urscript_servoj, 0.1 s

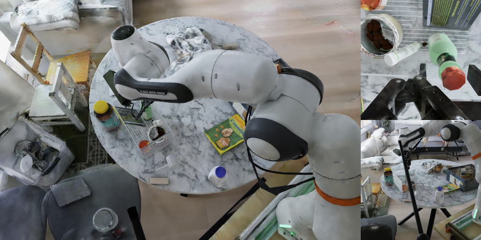R joints 13 38 2 -77 -2 115 111, 703 169 167, -3 -1 -100, 99 -12 -3, 57. Camera 220 382 971, 35 -29 -89, -64 -76 0
servoj([0.2191, 0.6545, 0.0268, -1.3517, -0.0279, 2.0021, 1.9350])
rq_move(90)

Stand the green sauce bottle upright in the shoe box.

servoj([0.2197, 0.6679, 0.0260, -1.3875, -0.0268, 2.0758, 1.9337])
